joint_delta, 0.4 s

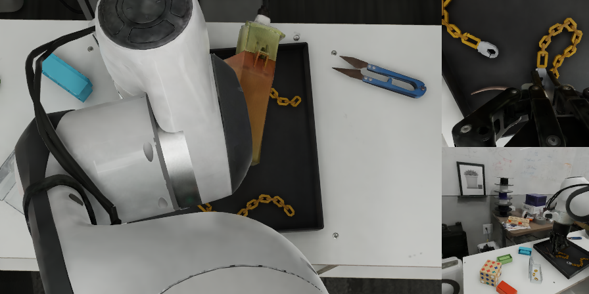R joints -5 46 12 -98 -15 142 -65, 657 72 22, -1 0 -100, -98 18 1, 13. Camera 448 5 858, 22 2 -98, 1 -100 -2

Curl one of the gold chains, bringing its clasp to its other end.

R502496500493501506505487
